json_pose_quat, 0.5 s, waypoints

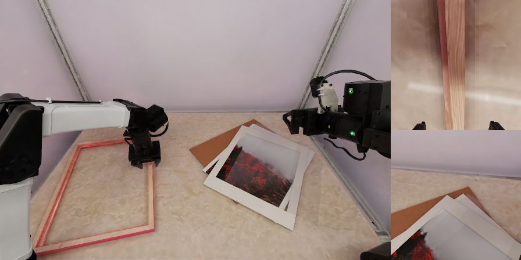R 356 -313 261, 89 15 -43, 17 -99 0, 91. L 338 176 58, 10 2 -100, 19 -98 0, 47. Camera -86 3 579, 77 0 -64, 0 -100 0
{"right": {"position": [0.356, -0.313, 0.261], "rotation": [0.046, -0.843, -0.071, -0.532], "gripper": 0.091}, "left": {"position": [0.338, 0.176, 0.058], "rotation": [0.003, -0.994, -0.095, -0.049], "gripper": 0.047}}

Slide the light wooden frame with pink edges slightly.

{"left": {"position": [0.338, 0.177, 0.042], "rotation": [0.006, -0.994, -0.097, -0.045], "gripper": 0.045}}
